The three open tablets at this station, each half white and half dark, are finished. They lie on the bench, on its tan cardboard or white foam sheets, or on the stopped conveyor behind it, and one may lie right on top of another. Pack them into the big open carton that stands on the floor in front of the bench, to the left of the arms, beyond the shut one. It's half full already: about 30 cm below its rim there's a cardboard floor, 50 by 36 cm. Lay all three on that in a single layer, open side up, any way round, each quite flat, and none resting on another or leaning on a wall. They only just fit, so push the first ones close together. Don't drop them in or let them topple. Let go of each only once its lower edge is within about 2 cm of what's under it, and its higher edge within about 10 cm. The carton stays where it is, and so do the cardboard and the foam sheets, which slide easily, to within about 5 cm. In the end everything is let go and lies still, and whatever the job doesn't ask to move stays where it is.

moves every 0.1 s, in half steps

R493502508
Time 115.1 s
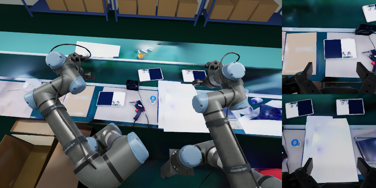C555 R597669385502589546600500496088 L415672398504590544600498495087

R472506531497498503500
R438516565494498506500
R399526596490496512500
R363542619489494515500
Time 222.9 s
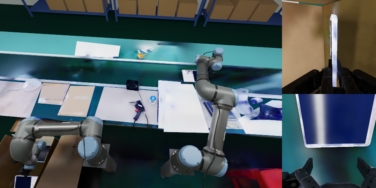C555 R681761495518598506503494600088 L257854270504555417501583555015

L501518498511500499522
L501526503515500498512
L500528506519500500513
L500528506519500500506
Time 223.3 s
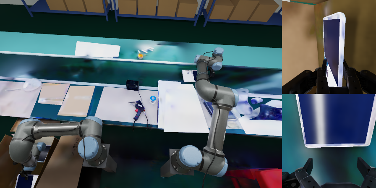C555 R681761495518598506503494600088 L258859270505563422502578563035

L499526504516500501512
L498528506515500500505
L499528502510500501510
L501532503511500499505
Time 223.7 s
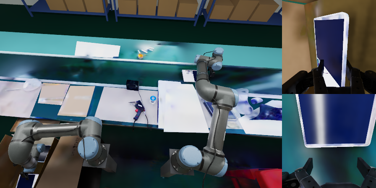C555 R681761495518598506503494600088 L258864271505569428502572569046

L501528504508500500511
L501526511511500499506
L501518517508500500512
L500510521509500499506
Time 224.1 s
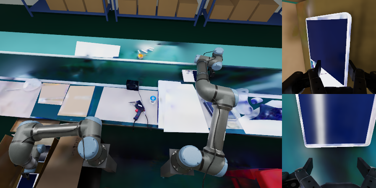C555 R681761495518598506503494600088 L258868273505573432502568573058

L501498525508498500500
L500490527509500499500
L498488520508500500500
L499482510504500499460
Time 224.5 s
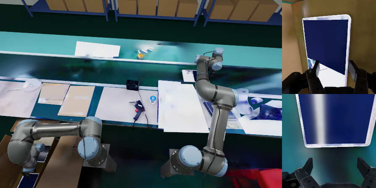C555 R681761495518598506503494600088 L258867277505576436502564576060

L499474504502500501460
L500464500500500500460
L498464499500500500460
L498464499500500500472
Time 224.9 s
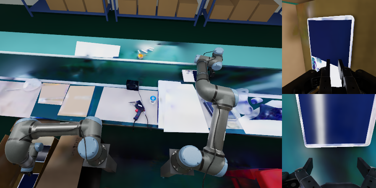C555 R681761495518598506503494600088 L258862277505576436502564577010

L498466499500500500481
L500464500
L500474500
L500486500
